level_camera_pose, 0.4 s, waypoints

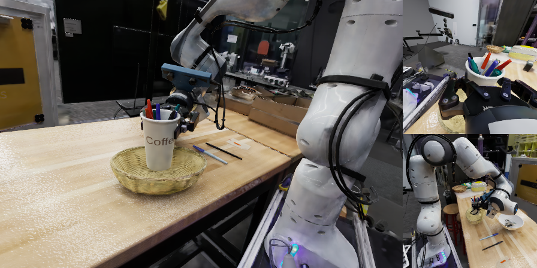R -68 206 498, -24 26 -93, -97 1 25, 81. Camera 350, 6 37 93, 99 -16 0
R483552375476526407403501525081

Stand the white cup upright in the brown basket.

R485557373477525406403501524081
